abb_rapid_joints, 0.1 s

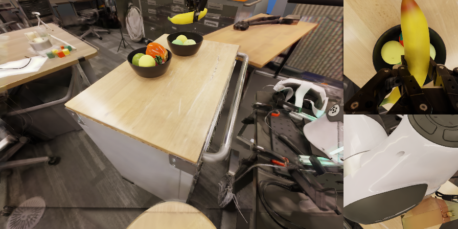R joints -4 15 -20 -103 7 119 -81, 582 -238 138, 4 1 -100, -80 61 -2, 34. Camera 370 446 305, 29 -61 -74, -91 -41 -2
MoveAbsJ [-4.3,15.1,-20.2,-103.2,7.4,118.5,-80.6], vmax, fine, tool0;
g_MoveTo 33.7;

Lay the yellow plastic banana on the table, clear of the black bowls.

MoveAbsJ [-4.2,15.1,-20.6,-101.1,5.7,115.2,-79.2], vmax, fine, tool0;
g_MoveTo 0.0;
